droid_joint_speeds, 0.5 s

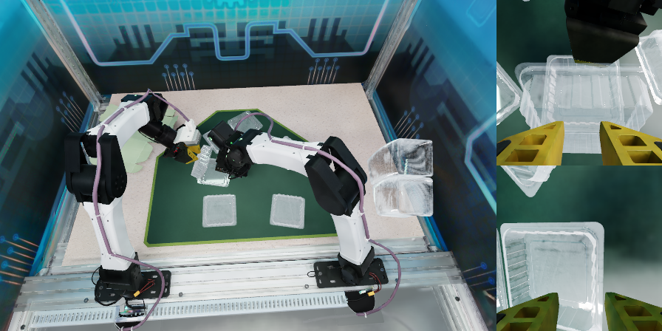R joints 46 118 88 -37 3 60, 338 36 57, 31 25 -92, -19 -93 -31, 31. L joints -8 119 96 -70 45 95, 364 134 111, -15 -68 -72, -98 20 1, 25. Camera -136 -6 824, 53 -3 -85, -6 -100 0

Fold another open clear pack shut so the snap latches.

[-0.13, -0.27, -0.53, 0.41, -0.15, -0.06, 1.00, 0.00, 0.00, 0.00, 0.00, 0.00, 0.00, 0.73]
